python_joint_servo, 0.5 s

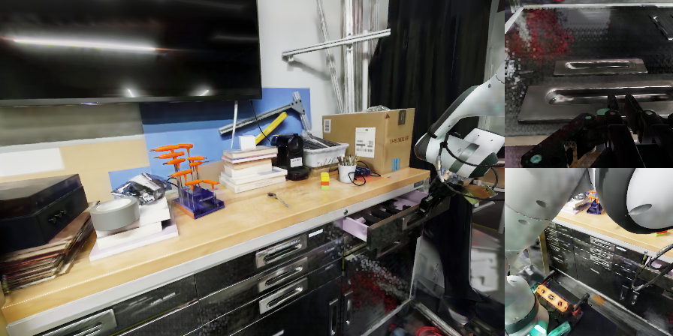R joints -53 44 8 -98 33 153 -80, 525 -492 256, 39 5 -92, -7 100 3, 10. Camera 89 383 657, 91 -36 -23, -38 -92 -7
arm.servo_j([-0.923, 0.776, 0.137, -1.704, 0.578, 2.667, -1.399])
arm.gripper.move(0.010)

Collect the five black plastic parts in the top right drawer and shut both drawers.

arm.servo_j([-0.896, 0.915, 0.201, -1.506, 0.599, 2.702, -1.378])
